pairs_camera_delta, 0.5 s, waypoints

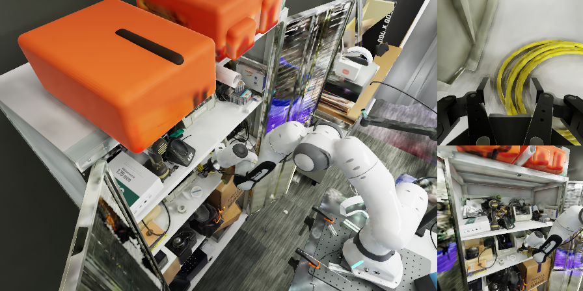R -86 129 1468, -52 32 79, 46 -68 58, 56. Camera 1215, 0 -65 -76

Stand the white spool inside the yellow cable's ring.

position x=+14 y=-11 z=-33 rotation rx=+0.2 ry=+0.3 rz=+0.0 grip=+1
